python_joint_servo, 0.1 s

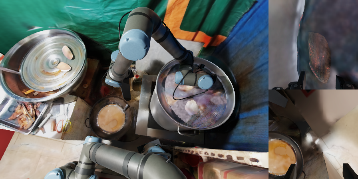R joints 240 -88 127 -130 -92 -146, -428 -242 832, 1 0 -100, -90 -43 -1, 76. L joints 239 -110 -112 -39 132 15, 510 85 880, 46 49 -74, -51 -54 -67, 49. Camera -84 -218 1749, 12 34 -93, 94 -33 0
right.servo_j([4.191, -1.530, 2.221, -2.270, -1.600, -2.545])
right.gripper.move(0.076)
left.servo_j([4.173, -1.921, -1.958, -0.672, 2.304, 0.267])
left.gripper.move(0.049)

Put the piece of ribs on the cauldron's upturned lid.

left.servo_j([4.174, -1.917, -1.962, -0.668, 2.304, 0.268])
